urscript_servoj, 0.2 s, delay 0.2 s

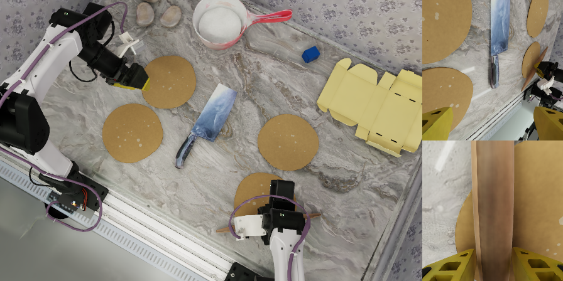R joints 21 75 37 -52 0 -106, 170 -239 25, -1 -1 -100, 79 61 -1, 30. L joints 8 101 82 -80 46 12, 311 237 162, 2 -72 -70, 3 -70 72, 70. Camera 104 -94 1062, 18 10 -98, 48 -88 0
servoj([0.3681, 1.3138, 0.6475, -0.9054, -0.0066, -1.8580]) # right
rq_move(174) # right
servoj([0.1447, 1.7675, 1.4384, -1.3889, 0.7957, 0.2075]) # left
rq_move(63) # left

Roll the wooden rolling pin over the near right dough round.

servoj([0.4112, 1.5002, 0.8054, -0.8753, -0.0065, -1.7785]) # right
rq_move(150) # right
rq_move(62) # left
